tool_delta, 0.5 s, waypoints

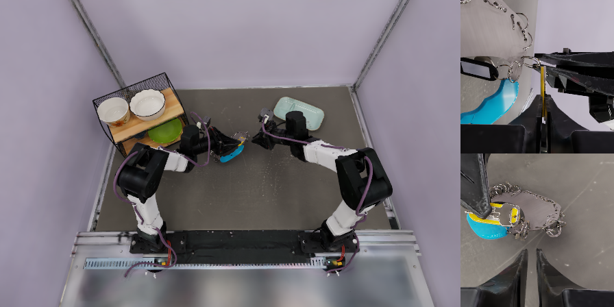R 70 840 536, -85 36 40, 44 4 90, 11. L -1 832 517, 87 20 45, 17 -98 11, 4. Camera 960, -3 87 49, 100 3 0

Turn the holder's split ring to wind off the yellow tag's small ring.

R508498499495491499499 L509506503497506500496
